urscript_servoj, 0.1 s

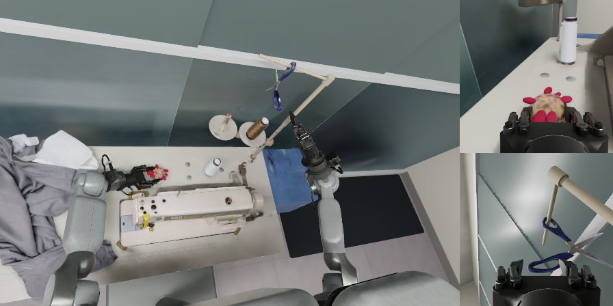R joints 122 -45 -140 88 93 -22 -52, 557 -306 500, 58 63 52, 79 -28 -55, 62. L joints 35 -70 -11 -51 -1 -9 63, 557 61 12, 28 -87 -40, -95 -31 0, 49. Camera 154 213 1092, 39 -39 -84, -17 -92 35
servoj([2.1281, -0.7830, -2.4469, 1.5337, 1.6221, -0.3874, -0.9015]) # right
rq_move(77) # right
servoj([0.6078, -1.2298, -0.1855, -0.8860, -0.0106, -0.1642, 1.1052]) # left
rq_move(114) # left

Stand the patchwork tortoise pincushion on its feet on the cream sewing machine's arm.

rq_move(74) # right
servoj([0.6109, -1.2288, -0.1869, -0.8923, -0.0104, -0.1620, 1.1052]) # left
rq_move(237) # left
